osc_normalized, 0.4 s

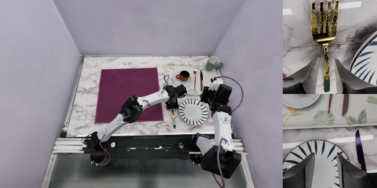R 285 -367 159, 82 -4 -57, -5 -100 0, 36. L 249 -186 18, 16 -24 -96, 2 -97 25, 26. Camera -158 32 947, 49 0 -87, 1 -100 0

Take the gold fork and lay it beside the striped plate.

[0.000, -0.005, 0.000, 0.001, -0.004, -0.004, 0.15, 0.002, 0.002, -0.008, 0.004, 0.007, 0.008, 0.34]
